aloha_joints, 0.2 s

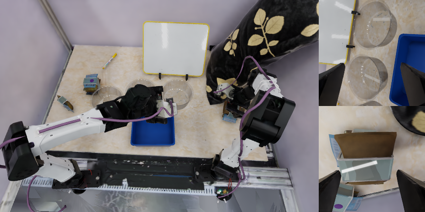R joints -27 100 71 -59 -15 -96, 287 -443 72, 14 22 -97, 93 -37 4, 87. L joints -60 86 65 -11 -5 43, 258 -62 214, 49 -70 -51, -79 -10 -61, 87. Camera -123 -47 864, 49 -2 -87, -5 -100 0
[-1.043, 1.495, 1.143, -0.187, -0.080, 0.753, 1.00, -0.479, 1.739, 1.232, -1.031, -0.261, -1.676, 1.00]

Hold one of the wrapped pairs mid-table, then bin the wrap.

[-1.043, 1.495, 1.143, -0.187, -0.080, 0.753, 1.00, -0.477, 1.753, 1.181, -0.960, -0.265, -1.656, 1.00]
